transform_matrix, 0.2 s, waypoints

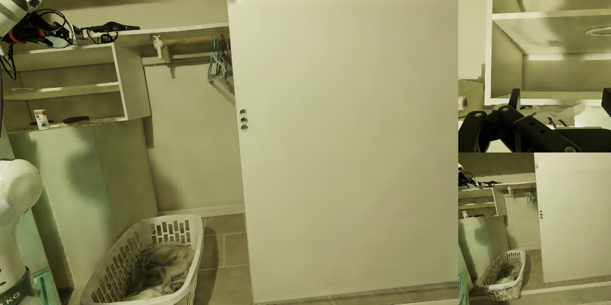R 611 -326 1160, 61 -69 -39, 75 66 0, 87. Camera -608 -104 859, 72 -66 -22, -69 -72 -9
matrix: -0.261 0.747 0.611 0.611 0.287 0.665 -0.690 -0.326 -0.922 -0.004 -0.388 1.160; gripper: 0.087

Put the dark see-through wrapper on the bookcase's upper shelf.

matrix: -0.244 0.749 0.616 0.615 0.279 0.663 -0.695 -0.329 -0.929 0.002 -0.370 1.167
